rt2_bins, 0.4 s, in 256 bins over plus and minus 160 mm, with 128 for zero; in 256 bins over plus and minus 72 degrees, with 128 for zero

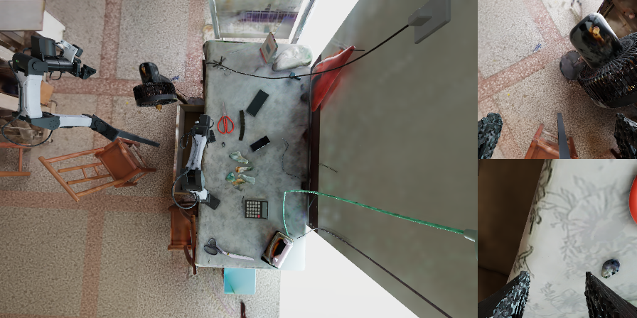R 309 -228 330, -2 -1 -100, 79 -61 -1, 48. L 272 445 559, 48 0 -88, 2 -100 2, 94. Camera 265 -482 1540, 4 3 -100, 55 -83 0

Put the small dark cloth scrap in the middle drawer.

0 151 81 110 131 122 105 123 128 128 128 128 128 128 0
